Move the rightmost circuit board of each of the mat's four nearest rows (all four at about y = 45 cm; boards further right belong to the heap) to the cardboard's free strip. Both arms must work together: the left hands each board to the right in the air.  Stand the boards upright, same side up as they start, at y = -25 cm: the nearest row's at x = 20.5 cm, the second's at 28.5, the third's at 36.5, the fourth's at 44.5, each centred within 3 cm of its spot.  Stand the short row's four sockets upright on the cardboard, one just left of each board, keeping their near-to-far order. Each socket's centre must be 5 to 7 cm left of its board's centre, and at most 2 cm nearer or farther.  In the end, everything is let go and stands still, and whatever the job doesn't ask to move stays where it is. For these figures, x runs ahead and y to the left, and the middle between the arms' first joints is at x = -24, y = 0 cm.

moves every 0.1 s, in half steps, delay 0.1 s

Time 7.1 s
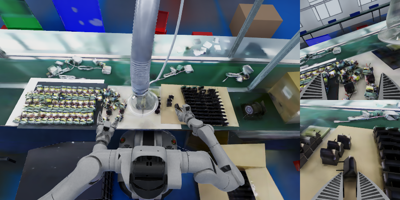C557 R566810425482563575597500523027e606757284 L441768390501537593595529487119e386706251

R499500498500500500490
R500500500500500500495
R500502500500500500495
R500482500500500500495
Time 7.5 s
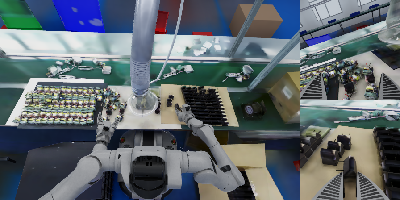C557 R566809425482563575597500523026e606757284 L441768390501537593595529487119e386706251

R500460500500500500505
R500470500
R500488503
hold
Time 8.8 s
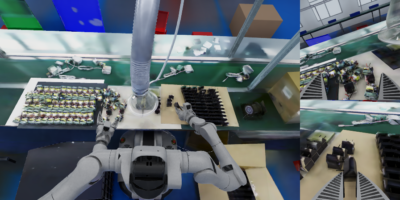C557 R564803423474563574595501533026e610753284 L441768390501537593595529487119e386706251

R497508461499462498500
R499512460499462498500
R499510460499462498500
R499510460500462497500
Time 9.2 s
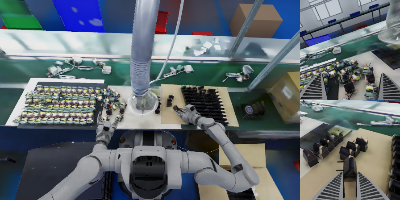C557 R563803417457562565584501554026e619743282 L441768390501537593595529487119e386706251

R499508463500462497500
R497508464499462498500
R498506466502462499500
R498504468502462499500
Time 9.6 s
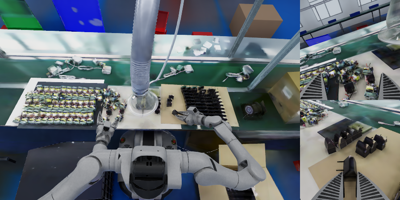C557 R561805409441563550566502575026e624736284 L441768390501537593595529487119e386706251

R499506470502462499500
R502512483503470498500e491520527
R504518492506476498500e483534524
R497510500504488502500
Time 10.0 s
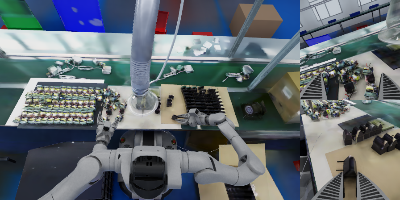C557 R561809401430563533544502590026e624736289 L441768390501537593595529487119e386706251

R501502507
R498502501502498499540
R500504497502498499540
R500502497502498499527
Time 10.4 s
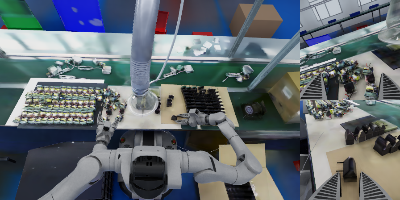C557 R561809403430563533544501590051e623738291 L441768390501537593595529487119e386706251

R499504496500498500507
R500504497
hold
hold
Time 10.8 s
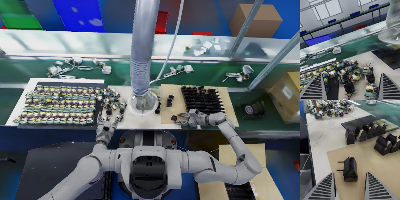C557 R561809402429563533543501590067e623738290 L441768390501537593595529487119e386706251

hold
R512464496499504498500
R524428491499508498500
R509456493494522499500e501490456
R492494499492534499500e486520453
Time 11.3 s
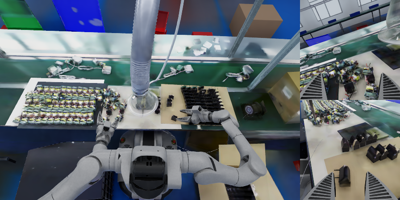C557 R564798405432562539548498588067e625735288 L441768390501537593595529487119e386706251

R482502509493540501500
R478500515494540502500
R476502519494540502500
R477500523494540499500
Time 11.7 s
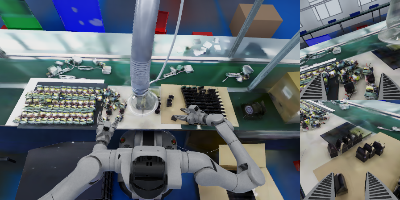C557 R562797410448564556573500568067e620741282 L441768390501537593595529487119e386706251

R477498526496538501500
R475494530498538501500
R475494533498538501500
R473490534498538501500
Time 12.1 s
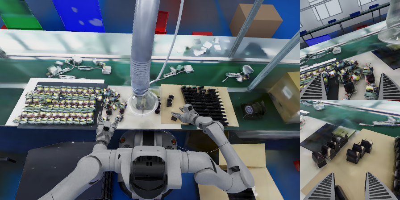C557 R558798416466566567590501544067e609753285 L441768390501537593595529487119e386706251

R476488537498538501500
R470486536498538501500e405562560
R469486538498538501500e405546557
R480492539500540500500
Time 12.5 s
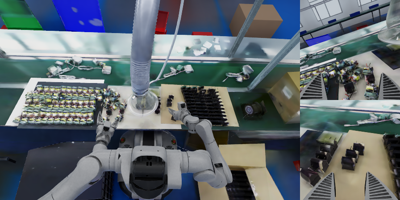C557 R555798422486568573598501518067e591766294 L441768390501537593595529487119e386706251

R480492526501524502500e429524533
R474492518500518503500
R488496520498524501500
R478498520498522501500
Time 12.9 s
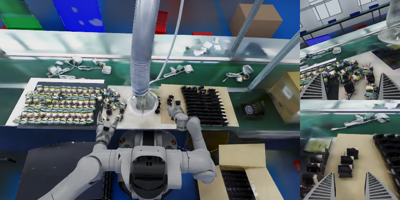C557 R553797427502567574600499498067e572771299 L441768390501537593595529487119e386706251

R475500510498512504500
R478500507498508504500
R491502507497512500500
R486502508497512500500
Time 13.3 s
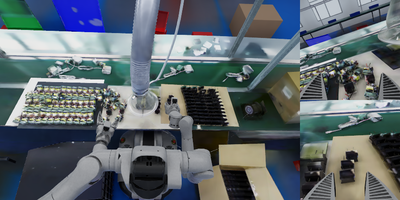C557 R551797429508567574599500489067e554772301 L441768390501537593595529487119e386706251

R486500508496510501500
R488500507497510500500
R489500506497508500500
R490500503
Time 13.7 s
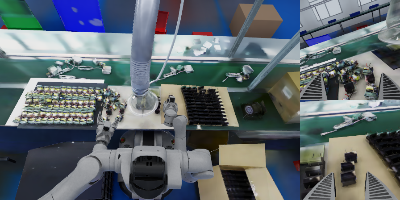C557 R549797431515568572598500480067e544770302 L441768390501537593595529487119e386706251

R496500501
hold
hold
R500502497509488498495
R502502496518476496495
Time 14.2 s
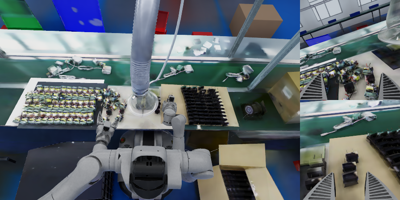C557 R548796432513567573598501481066e545770301 L441768390501537593595529487119e386706251

R510506490522472495495
R509508488522470495500e656498410
R510532500518476496500
R510552510512484496500
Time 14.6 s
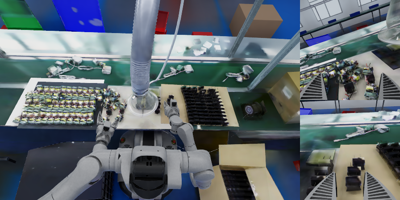C557 R548796432498554584600502501060e569772289 L441768390501537593595529487119e386706251

R508544507505492496500
R503536508
R499532511
R500530513
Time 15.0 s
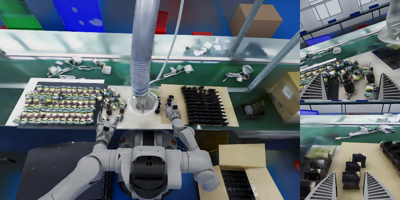C557 R549806435495552586600500506060e579770284 L441768390501537593595529487119e386706251

R501514512
R499504506500500500495
R498498504500500500495
R498500501500500500490
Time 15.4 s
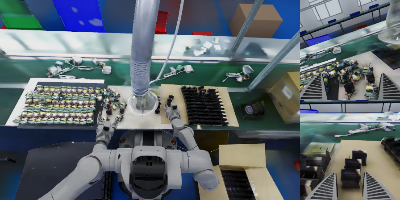C557 R549807436495551586600500506056e579771285 L441768390501537593595529487119e386706251

R499502498500500500490
R499502498500500500490
R500502500500500500490
R500500500500500500490
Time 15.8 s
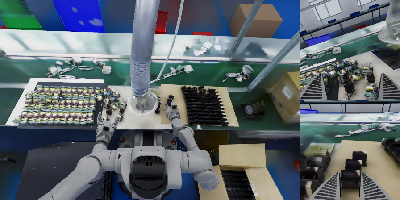C557 R549807436495551586600500506042e579771285 L441768390501537593595529487119e386706251

R502500499500500500490
R502502499500500500495
R500500500500500500495
R500480500500500500495
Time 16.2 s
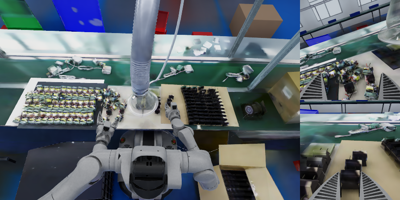C557 R549807436495551586600500506041e578771285 L441768390501537593595529487119e386706251

R500460500500500500505
R497470500
R496486501
hold
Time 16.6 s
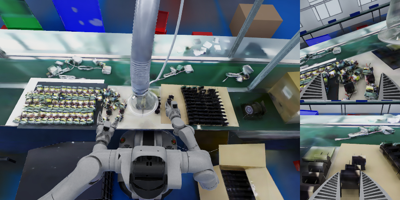C557 R549803436495551586600499506041e578771286 L441768390501537593595529487119e386706251

hold
hold
R516498475
R533498451
R531506440
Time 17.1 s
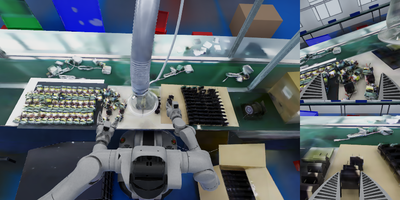C557 R552801434496551586600499505041e580770283 L441768390501537593595529487119e386706251

R525524445
R523540449
R517534466
R508522484
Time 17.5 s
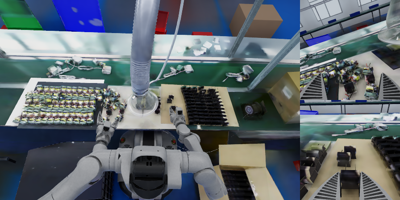C557 R557806423495551586600500506041e584766272 L441768390501537593595529487119e386706251

R502506496500502500515
R502502499500500500515
R500502500500500500510
hold
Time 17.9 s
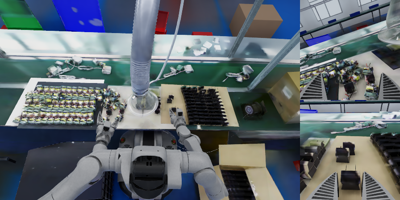C557 R557807423495551586600500506053e585766270 L441768390501537593595529487119e386706251

hold
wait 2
R499466488
R497430477
R483446508496504501500
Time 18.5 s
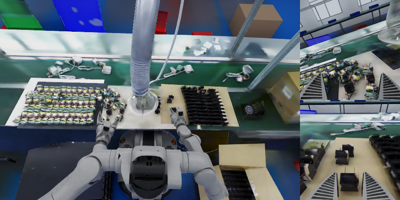C557 R558800422496551586600500505054e583767273 L441768390501537593595529487119e386706251

R472480542493506501500
R471482561496506501500
R482482548
R483488539498502501505
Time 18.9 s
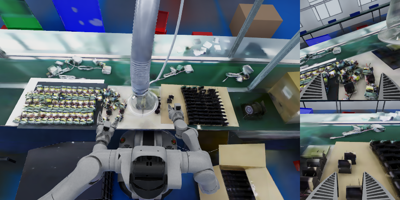C557 R554797429500554584600500500054e576771283 L441768390501537593595529487119e386706251

R486496534496502501505
R484496531
R485496527498500501500e491502537
R489498519
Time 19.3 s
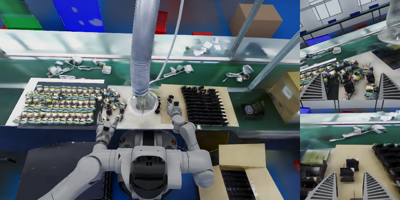C557 R552797435501556583600500499058e572772291 L441768390501537593595529487119e386706251

R492496516497502500500
R493498513
R487496513
R489498511
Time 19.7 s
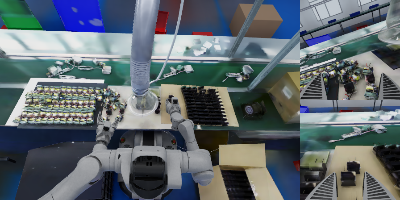C557 R551797437502557582600500497058e570772295 L441768390501537593595529487119e386706251

R491500512
R495500509
R495498504
R494498502
